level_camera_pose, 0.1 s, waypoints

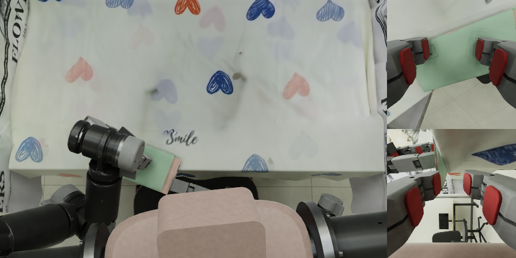R -53 1193 76, -95 -1 32, -1 100 -1, 46. L -169 1152 172, 8 99 10, 74 1 -67, 90. Camera 1173, 0 98 19, 100 0 0
R487798269405499532499600499046 L458788293508599510574501433090

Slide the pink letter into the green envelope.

R485798270406499533499600499045
